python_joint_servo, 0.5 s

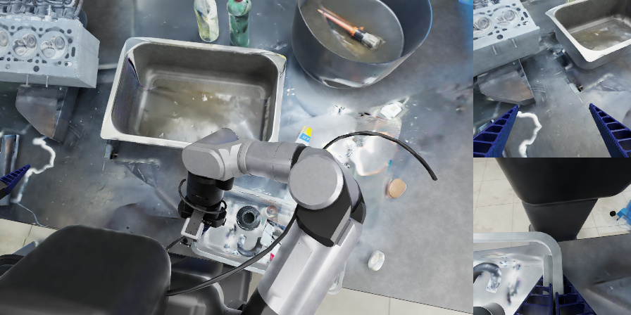R joints 71 -173 -75 -108 38 -68 -23, 141 -57 88, -70 7 -71, 10 99 -1, 6. L joints 65 51 69 -130 125 51 136, 251 420 217, 77 -30 -57, -37 -93 -2, 103. Camera 182 -169 874, 24 6 -97, 17 -98 -2
right.servo_j([1.240, -3.023, -1.309, -1.891, 0.661, -1.184, -0.410])
right.gripper.move(0.006)
left.servo_j([1.128, 0.887, 1.210, -2.264, 2.179, 0.896, 2.372])
left.gripper.move(0.103)

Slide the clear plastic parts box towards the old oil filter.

right.servo_j([1.276, -3.033, -1.354, -1.866, 0.675, -1.193, -0.356])
right.gripper.move(0.000)
